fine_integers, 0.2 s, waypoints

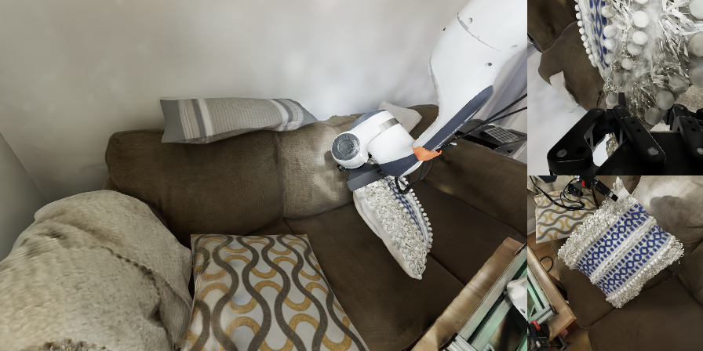R 562 -32 520, 33 -78 -52, 44 62 -65, 43. Camera 148 672 937, 69 -45 -57, -51 -86 6
56177,-3250,52028,3628,23390,-11255,4267

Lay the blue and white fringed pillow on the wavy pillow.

53926,-2560,59344,4076,22712,-11213,776
